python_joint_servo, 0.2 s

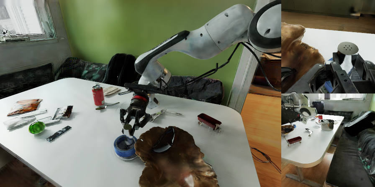R joints 3 69 14 -62 49 95 47, 594 355 84, -49 79 -37, 85 53 1, 33. Camera 242 568 439, 71 -56 -43, -63 -77 -3
arm.servo_j([0.055, 1.198, 0.241, -1.074, 0.847, 1.653, 0.822])
arm.gripper.move(0.033)

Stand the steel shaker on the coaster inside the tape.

arm.servo_j([0.062, 1.249, 0.248, -1.029, 0.860, 1.655, 0.840])
arm.gripper.move(0.000)
